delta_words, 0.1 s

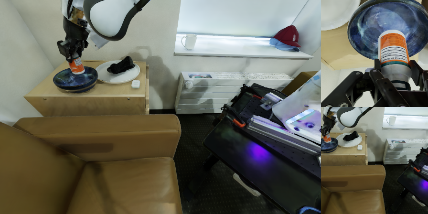R -346 223 479, -54 83 14, -23 1 -97, 49. Camera 353, 4 72 69, 100 -5 0

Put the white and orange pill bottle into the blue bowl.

R left 11 up 2 away 3 ccw 1 tipleft 1 close 40
